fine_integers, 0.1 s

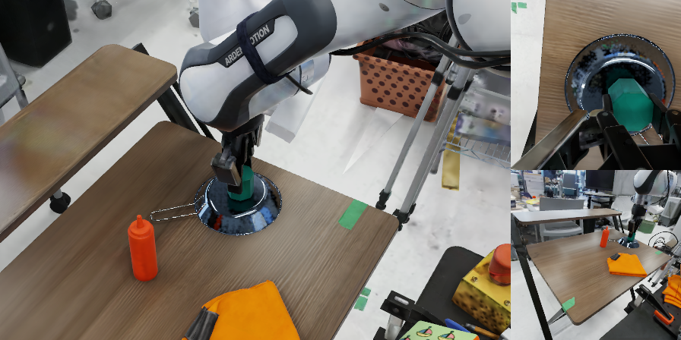R 651 -193 57, -1 1 -100, -26 97 1, 37. Camera 218 393 813, 40 -58 -71, -82 -57 0
65106,-19287,5732,4066,-31032,-154,3719

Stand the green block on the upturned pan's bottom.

65620,-19374,5250,4057,-31104,-10,25
